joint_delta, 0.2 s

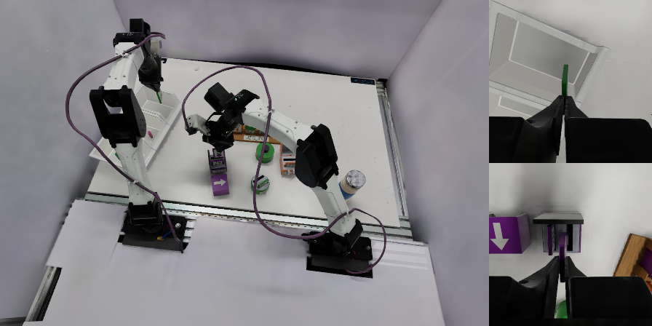R joints 54 130 121 -60 -24 -47, 261 129 111, -16 49 -86, 96 26 -2, 6. L joints 10 122 118 -62 0 1, 469 386 155, 39 7 -92, 16 -99 -1, 5. Camera -198 5 891, 47 3 -88, 11 -99 2

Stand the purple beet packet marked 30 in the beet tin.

R503499478542503508494 L505494482509498495495
